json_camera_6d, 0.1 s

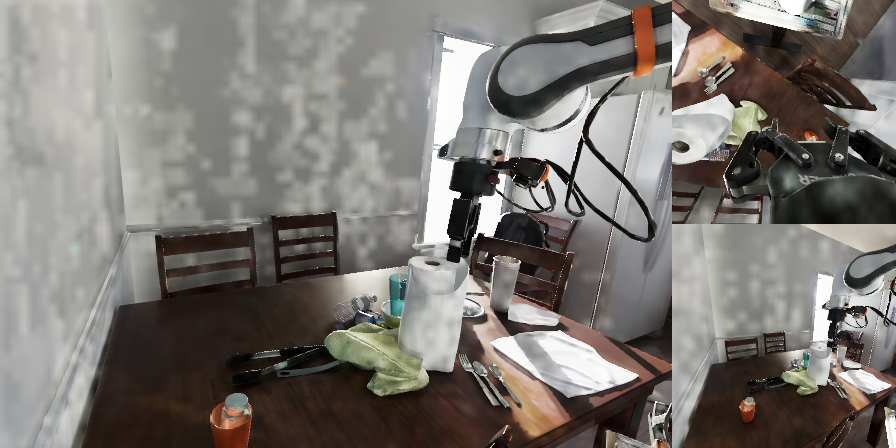R 215 60 605, -15 98 11, -49 2 -87, 80. Camera 587, 5 -97 -22
{"arm": {"position": [0.215, 0.060, 0.605], "rotation": [0.856, 0.187, -0.482, -0.494, 0.021, -0.869], "gripper": 0.080}}

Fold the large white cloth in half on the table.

{"arm": {"position": [0.244, 0.067, 0.629], "rotation": [0.834, 0.199, -0.515, -0.531, 0.037, -0.846], "gripper": 0.072}}
